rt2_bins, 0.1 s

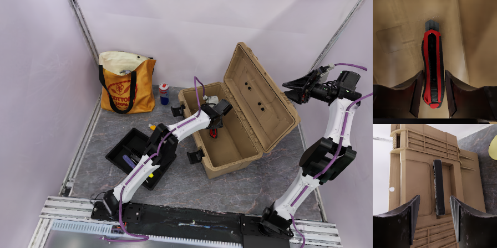R 480 -343 334, 61 76 -23, 8 -35 -93, 54. L 458 -78 50, 59 -4 -80, 16 -97 16, 36. Camera -144 30 953, 55 3 -84, 9 -100 3

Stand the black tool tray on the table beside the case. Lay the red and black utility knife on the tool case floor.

0 128 128 128 128 128 128 85 128 128 126 128 129 128 255
